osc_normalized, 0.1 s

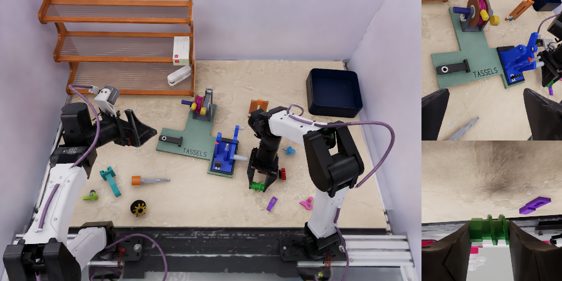R 191 -151 41, -36 10 -93, -26 -96 0, 40. L 297 200 219, 67 -64 -36, -45 -74 49, 89. Camera -154 12 966, 48 -1 -88, 0 -100 1

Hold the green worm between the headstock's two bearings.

[0.004, -0.001, -0.018, 0.000, 0.000, 0.000, 1.00, 0.000, 0.000, 0.000, 0.000, 0.000, 0.000, -1.00]
